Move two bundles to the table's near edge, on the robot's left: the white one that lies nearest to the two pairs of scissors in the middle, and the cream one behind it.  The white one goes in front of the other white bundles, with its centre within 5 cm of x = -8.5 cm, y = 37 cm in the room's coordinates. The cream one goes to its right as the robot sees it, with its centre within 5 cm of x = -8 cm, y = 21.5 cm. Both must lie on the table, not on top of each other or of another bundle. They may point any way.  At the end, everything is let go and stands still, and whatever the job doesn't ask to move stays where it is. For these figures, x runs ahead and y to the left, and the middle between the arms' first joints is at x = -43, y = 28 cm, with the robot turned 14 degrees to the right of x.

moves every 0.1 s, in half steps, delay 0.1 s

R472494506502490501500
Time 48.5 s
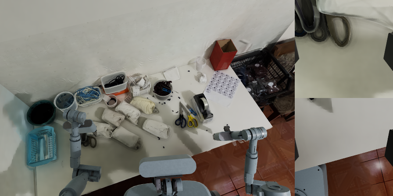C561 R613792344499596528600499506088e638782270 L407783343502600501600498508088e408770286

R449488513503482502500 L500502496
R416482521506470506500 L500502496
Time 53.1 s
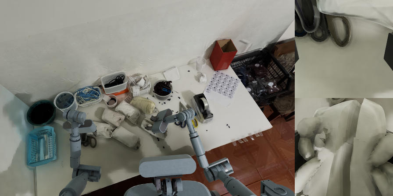C561 R499801367442580517538509592065e585776286 L407783343502600501600498508088e408770286

R532548501499500487514
R511512502
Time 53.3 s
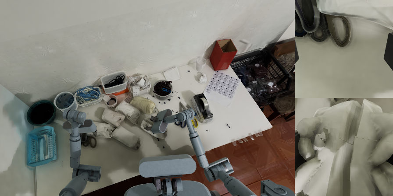C561 R500801367442580517539508592067e586776287 L407783343502600501600498508088e408770286

R503496499501498498495
R501494498501498498485
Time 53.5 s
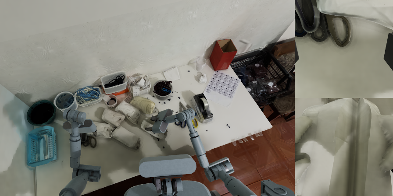C561 R501802367443581517539508592076e586776287 L407783343502600501600498508088e408770286

R503498499501498498493
R501498498
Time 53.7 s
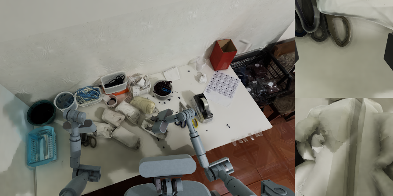C561 R501802367444581517538508592068e586776287 L407783343502600501600498508088e408770286

R500498500
hold
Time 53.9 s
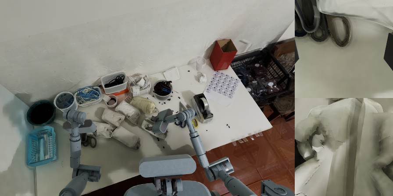C561 R501802367444581517538508592068e586776287 L407783343502600501600498508088e408770286

hold
hold
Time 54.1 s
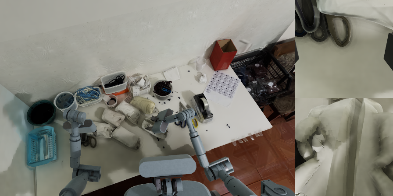C561 R501802367444581516538508592067e586776287 L407783343502600501600498508088e408770286

R500488500500500500521
R500474500500500500521
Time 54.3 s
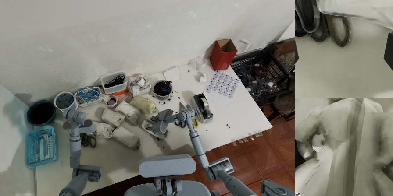C561 R501801367444582516538507592074e586776287 L407783343502600501600498508088e408770286

R500470500500500500508
R502472501
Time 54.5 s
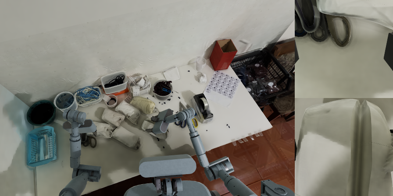C561 R502801366445582515538508592088e586776288 L407783343502600501600498508088e408770286

R499482502
R499494502
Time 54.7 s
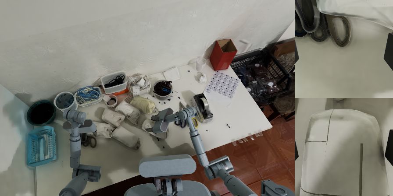C561 R502798366445582515537508592088e585775289 L407783343502600501600498508088e408770286

hold
hold
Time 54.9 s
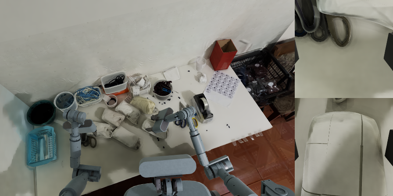C561 R502798366445582515537508592088e585775289 L407783343502600501600498508088e408770286

hold
hold
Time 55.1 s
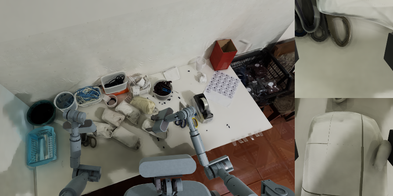C561 R502798366445582515537508592088e585775289 L407783343502600501600498508088e408770286

hold
hold
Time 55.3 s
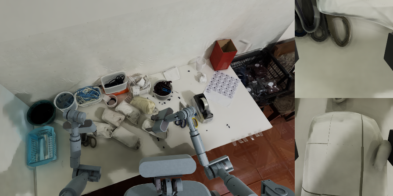C561 R502798366445582515537508592088e585775289 L407783343502600501600498508088e408770286

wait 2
R497508501499502497500
R493514503
R491516504500500496500
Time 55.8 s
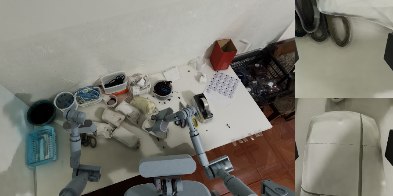C561 R502798367446583516538508592088e585775289 L407783343502600501600498508088e408770286

R493512503
R496510500
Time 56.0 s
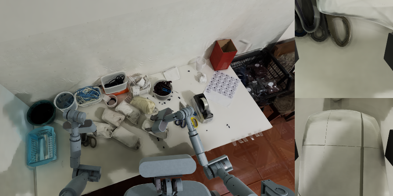C561 R501800367447583516539507592088e584774289 L407783343502600501600498508088e408770286

R500514500
R500516500
